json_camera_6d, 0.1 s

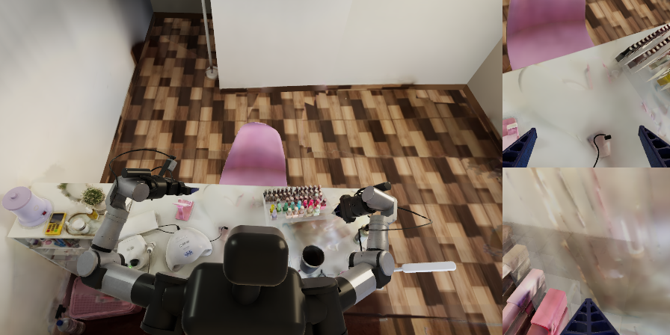R 384 211 1404, -33 30 90, 9 95 -29, 0. L -257 79 1266, 57 -1 82, 81 18 -56, 89. Camera 1392, 0 -56 -83
{"right": {"position": [0.384, 0.211, 1.404], "rotation": [0.940, 0.014, 0.340, 0.089, 0.954, -0.285], "gripper": 0.000}, "left": {"position": [-0.257, 0.079, 1.266], "rotation": [0.138, -0.984, -0.112, 0.809, 0.177, -0.561], "gripper": 0.089}}

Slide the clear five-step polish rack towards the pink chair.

{"right": {"position": [0.344, 0.225, 1.393], "rotation": [0.908, 0.030, 0.417, 0.133, 0.924, -0.357], "gripper": 0.000}, "left": {"position": [-0.257, 0.079, 1.266], "rotation": [0.138, -0.984, -0.112, 0.809, 0.177, -0.561], "gripper": 0.090}}
